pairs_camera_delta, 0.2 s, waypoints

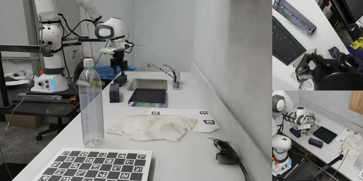R -109 -98 1385, 0 96 28, -68 -20 71, 76. Camera 387, -1 -96 -28

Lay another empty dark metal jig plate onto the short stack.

position x=-5 y=-7 z=+35 rotation rx=+0.0 ry=-8.8 rz=-2.5 grip=+1
